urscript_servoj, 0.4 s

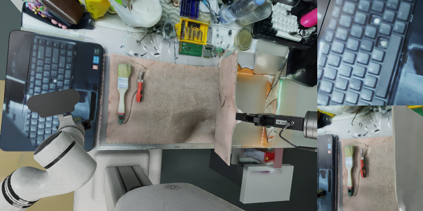R joints 39 71 -79 -110 -78 -110 238, 251 -163 271, 0 44 -90, 2 -90 -44, 9. L joints -10 -98 114 121 141 106 -240, 185 239 37, 0 0 -100, 25 -97 0, 36. Camera 288 210 712, -5 -32 -95, 7 -95 32
servoj([0.6759, 1.2412, -1.3715, -1.9136, -1.3585, -1.9277, 4.1535]) # right
rq_move(219) # right
servoj([-0.1663, -1.7099, 1.9927, 2.1176, 2.4690, 1.8521, -4.1897]) # left
rq_move(107) # left

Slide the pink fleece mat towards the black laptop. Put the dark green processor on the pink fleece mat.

servoj([0.4105, 0.9784, -1.2160, -1.5201, -1.2472, -2.0475, 3.6040]) # right
rq_move(255) # right
rq_move(159) # left
